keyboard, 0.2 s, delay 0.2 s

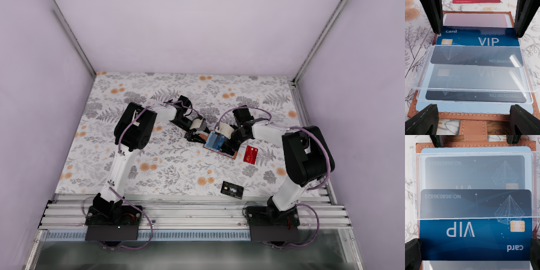R 139 820 425, -38 91 18, 40 -1 92, 84. L 51 835 464, 83 46 -31, -35 0 -94, 58. Camera 850, 4 87 49, 100 -4 0

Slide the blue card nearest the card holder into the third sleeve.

R> w1 x4 L> x1
